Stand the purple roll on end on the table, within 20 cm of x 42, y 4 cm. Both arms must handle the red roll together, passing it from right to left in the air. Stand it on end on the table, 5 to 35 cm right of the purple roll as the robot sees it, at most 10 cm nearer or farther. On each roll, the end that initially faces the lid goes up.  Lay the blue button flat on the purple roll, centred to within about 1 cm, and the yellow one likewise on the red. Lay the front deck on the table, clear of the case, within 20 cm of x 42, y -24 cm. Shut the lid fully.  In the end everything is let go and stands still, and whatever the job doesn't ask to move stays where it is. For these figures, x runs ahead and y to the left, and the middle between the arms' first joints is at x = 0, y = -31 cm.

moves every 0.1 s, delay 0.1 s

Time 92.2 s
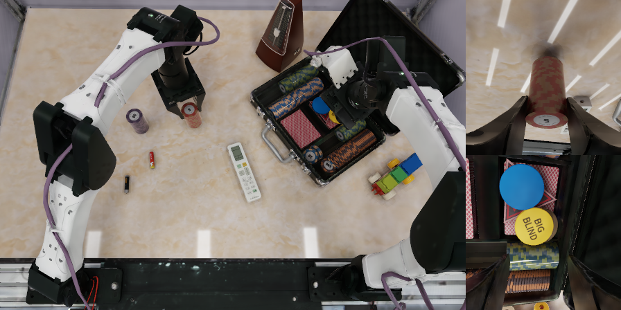C572 R568677335489590543573478565061 L475681336505600503590494543039

R502513501 L490514488495500508490
R500511499498499502500 L490516487495500508490
R499511497497499502500 L490517488495500508490
R498510496497499502500 L490519488495500508490
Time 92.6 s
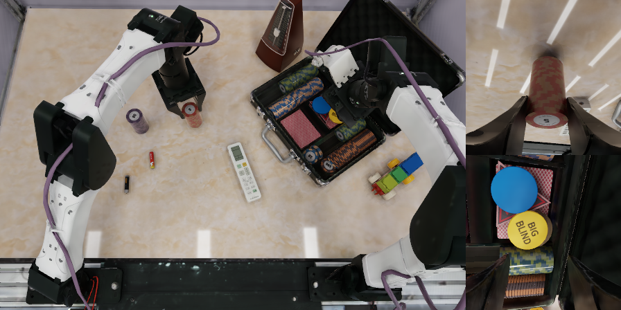C572 R569678337489589544573477565061 L475682336505600503590494543039

R498509496497499502500 L490517487495500508490
R498508496497499502500 L490516487495500508490
R498508496497499502500 L490514487495500508490
R498507496498500502500 L490512487495501508490
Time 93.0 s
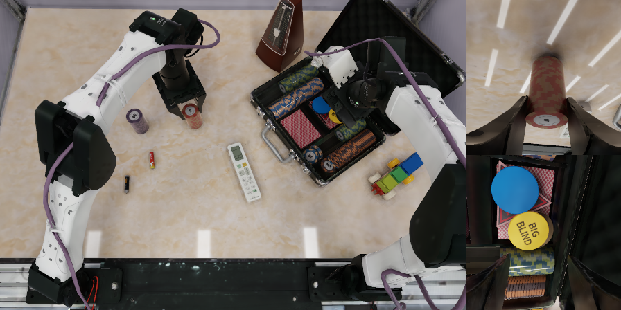C572 R569678337489590543572478565061 L475683336505600503590494544039

R499505496 L490512487495501508490
R499503497 L490512487495501508490
R500503497 L490511488495501507490
R500502497 L492508490496500506490
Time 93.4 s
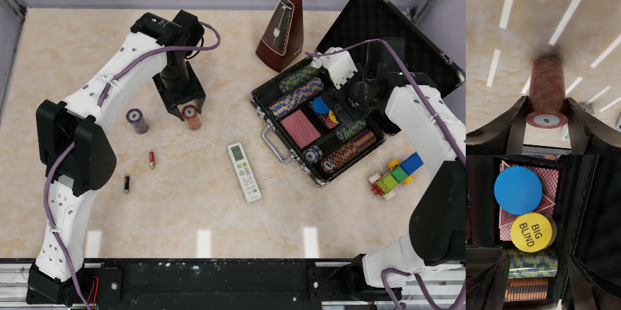C572 R569679336487590542572479566061 L474684335503600502590497543039

R500501498 L494506493497500504490
L494505493497500504490
L494505493497500504490
L493505493497500504490
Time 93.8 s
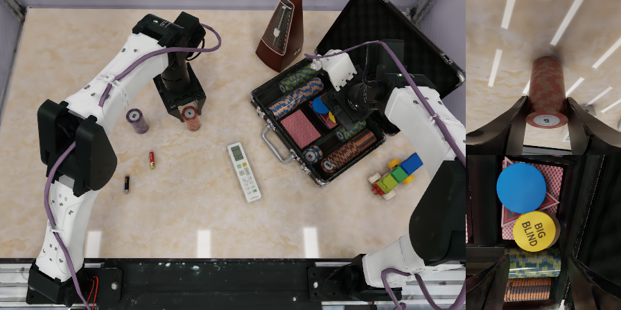C572 R569680335487590541572480566061 L474685335502600502590497543039

L493505493497500504490
L497503496497500504532
L500500500497500504532
L500500500497500504530
L500498502
L498481500501500499500
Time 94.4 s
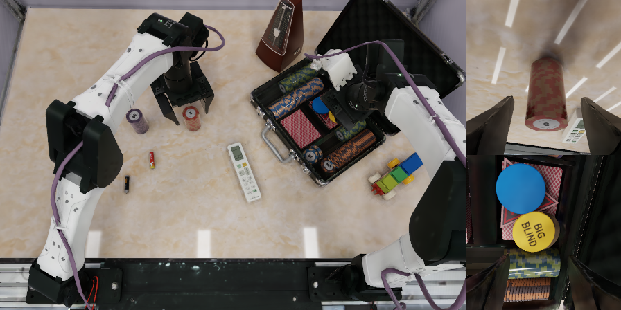C572 R569680336487590541572480566061 L475686335499600499590501543070

L498464501504500497500
L499464503505500497500
L496453502509501495500
L491444499512502495500
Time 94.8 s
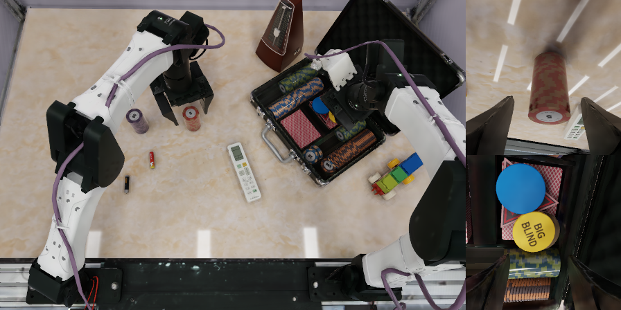C572 R569680336487590541573480566061 L474683334499600499590501543070

L490446498512502495500
L482448495515504496500
L473458492517507498500
R498502501 L463469487518509501500
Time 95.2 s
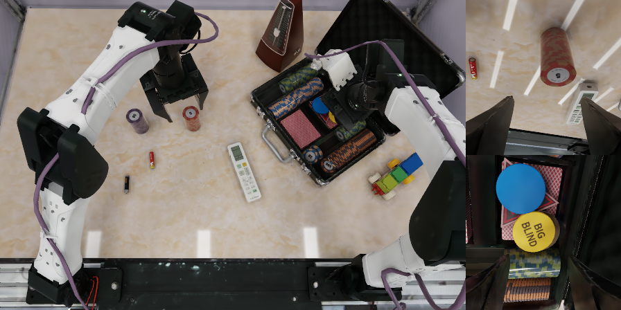C572 R569680335487590541573480566061 L470672329501600505591497541070

R496506502 L461468490522511501500
R495508502 L466469499523510500500
R495510502 L465469502524510500500
R495511503 L464471502524511501500
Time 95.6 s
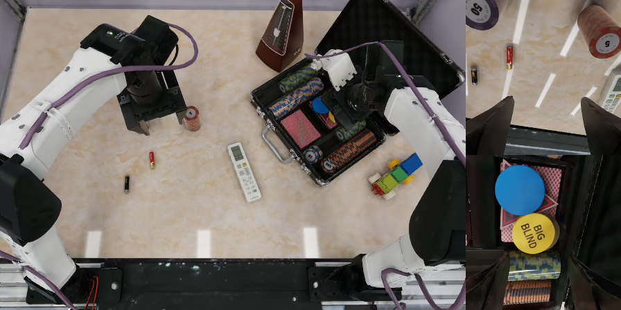C572 R569681336487590543573480565061 L460666321500598517594494532070

R494512503 L463474498523511502500
R494513502 L461472496523512503500
R494515501 L461470496524512503500
R495516500497499499500 L461471496524512503500
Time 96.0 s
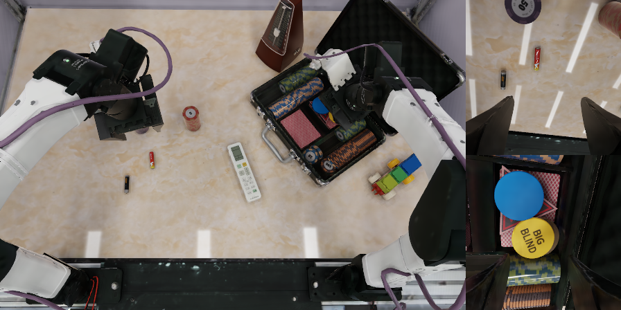C572 R568681337487589544574479564061 L449661314500595531597493522070

R496517501497499499500 L461472495524511504500
R497517501497499499500 L461473495523511504500
R497517500497499499500 L462473495523511504500
R497517500497499499500 L461474494522512505500
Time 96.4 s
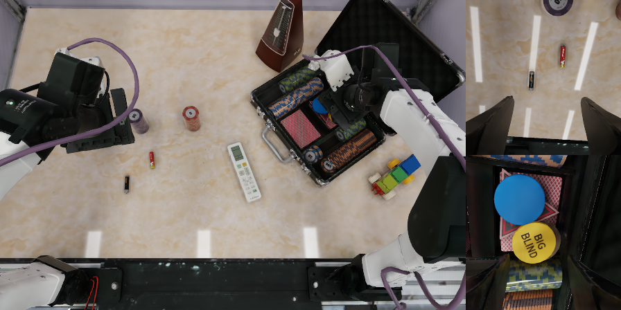C572 R568683337487589544574479564061 L437656308501589546599492513070

R496517500497499499500 L462474493522512505500
R496516500497499499500 L466475493521513505500
R496515500497499499500 L477479498517511503500
R496514499497499499500 L483481501515511503500
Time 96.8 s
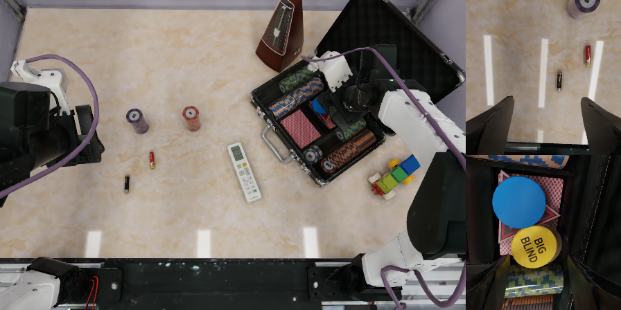C572 R568685338487589544574479564061 L424650302500580560600496506070

R496514499 L487484503513511502500
R496514499497499499500 L486486502512510502500
R496514499497499499500 L488485501512509501500
R496514499497499499500 L491484503512508501500
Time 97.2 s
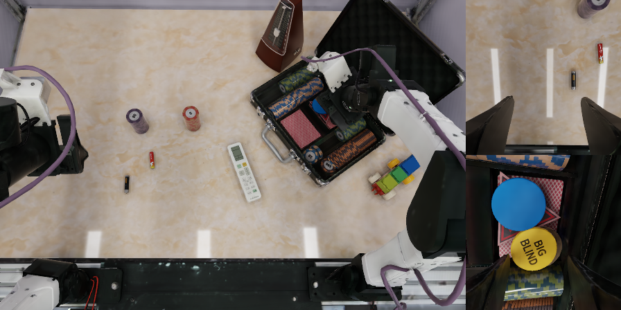C572 R568685338487589544574479564061 L419648300501577564600498501070

R496513498497499499500 L494486504511508501500
R497513498497499499500 L495487506510507501500
R497513498497499499500 L495488506510507501500
R497513498497499499500 L495487506511506501500
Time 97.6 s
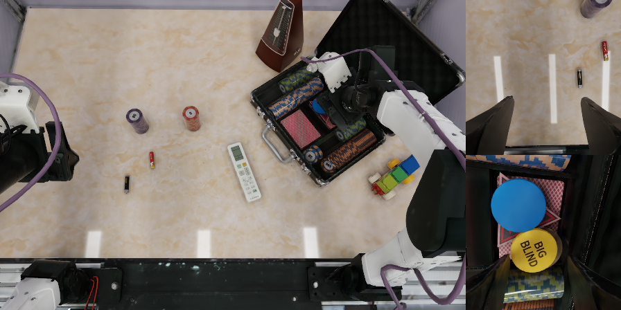C572 R567686338487589544574479564061 L417647298503574567600498497070

R497512498497499499500 L495487506510506501500
R498507498 L497487507510505501500
R500503500 L499488509509505500500
L501489510508504500500
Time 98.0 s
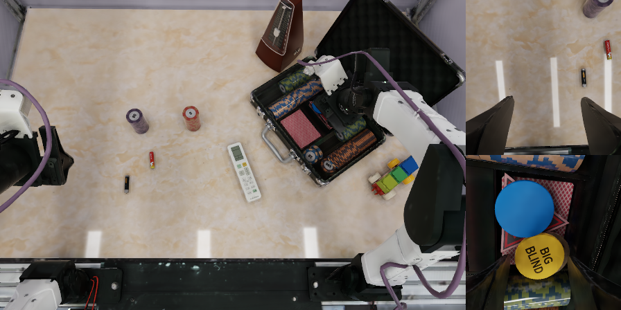C572 R567688338487590542573480565061 L415646297504573568600499495070

L501489510508504500500
L501489510508503500500
L501489510508503500500
L500490509507502500500
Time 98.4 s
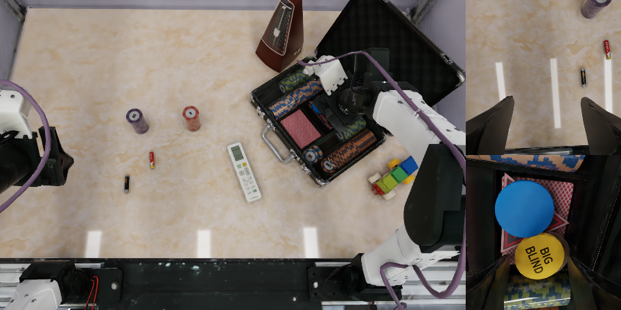C572 R567688338487590542573480565061 L416646298505571570600499493070

L500492507505502500500
L500496505
L500498503
L500500501
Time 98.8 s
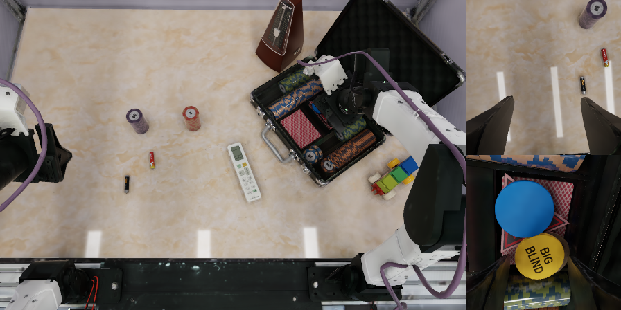C572 R567688338487590542573480565061 L416644300507568573600499491070

hold
hold
hold
R500501500500500500460
R500501500500500500460
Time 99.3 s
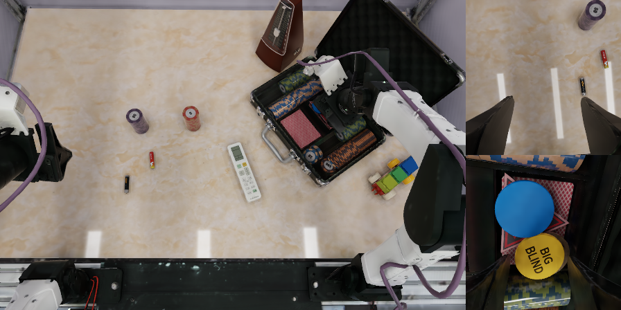C572 R567689338487590542573480565051 L416644300507567573600499491070

R500501500500500500460
R500500500500500500460
R500500500500500500460
R500500500500500500460
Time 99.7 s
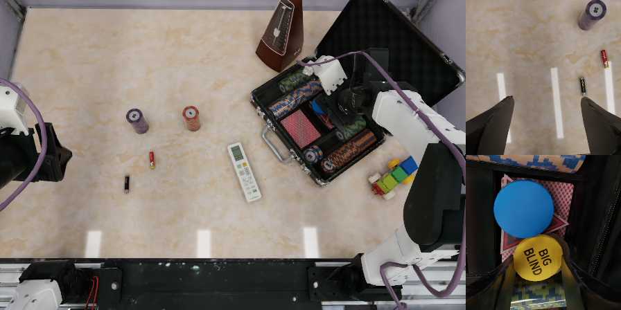C572 R567689338487590542573480565048 L416644300507568573600499491070

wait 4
R500484499
R500467500
R495451499
R491436500
R466435496
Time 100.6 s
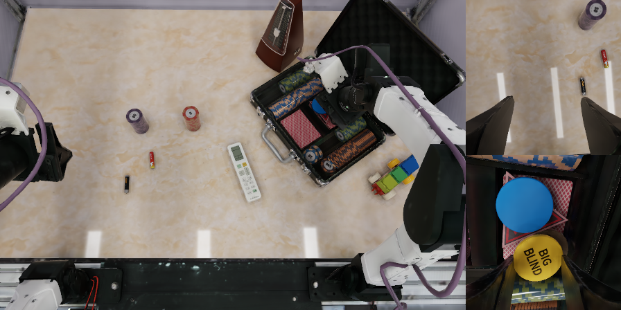C572 R566684338488591539573481566048 L416644300507568573600499491070

R444438489503499500490
R423446483
R415453481502500501490
R416460483502503502490
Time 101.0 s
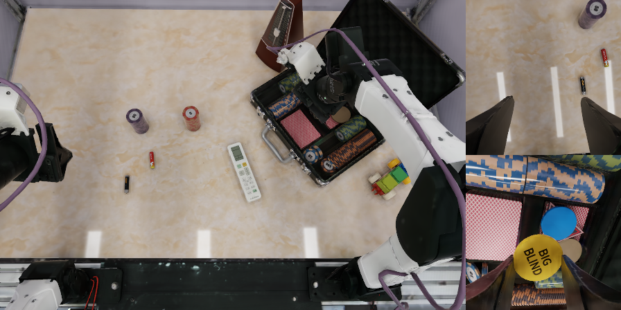C572 R544673335486591538567481572048 L416644300507568573600499491070

R419464485503505502490
R420474487503506502490
R419486486501506501490
R419495486500506500490
